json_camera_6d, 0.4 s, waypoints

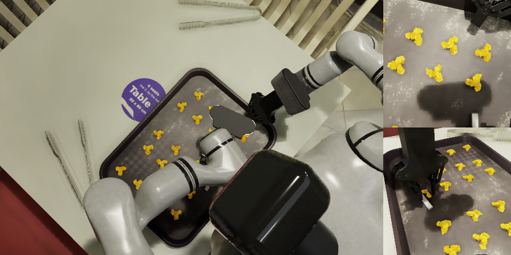R 147 -24 1005, -60 43 68, -44 -88 17, 0. L 68 105 976, 4 20 98, 87 48 -13, 19. Camera 1017, 0 -18 -98
{"right": {"position": [0.147, -0.024, 1.005], "rotation": [-0.667, 0.198, -0.718, -0.442, -0.881, 0.167], "gripper": 0.000}, "left": {"position": [0.068, 0.105, 0.976], "rotation": [0.499, -0.853, 0.153, 0.866, 0.483, -0.130], "gripper": 0.019}}

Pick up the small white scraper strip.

{"right": {"position": [0.147, -0.024, 1.011], "rotation": [-0.668, 0.198, -0.718, -0.440, -0.883, 0.166], "gripper": 0.000}, "left": {"position": [0.071, 0.104, 0.986], "rotation": [0.500, -0.853, 0.150, 0.865, 0.485, -0.128], "gripper": 0.018}}
